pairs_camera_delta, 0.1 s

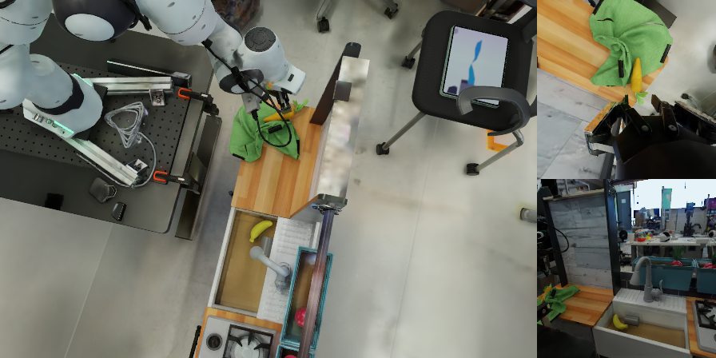R 49 -243 1176, 20 22 95, -27 -92 27, 51. Camera 1227, 0 -19 -98

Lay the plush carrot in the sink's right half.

position x=+7 y=+4 z=+29 grip=-1
